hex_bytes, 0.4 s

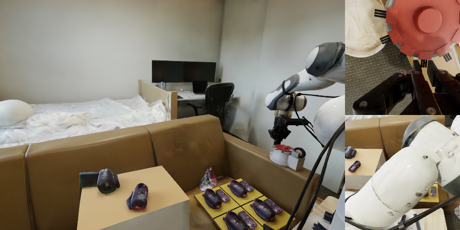R 640 449 937, -4 100 -3, -99 -4 -10, 13. Camera 776, 0 28 96, 100 0 0

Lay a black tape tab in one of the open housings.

75B8087D7800800800FFF
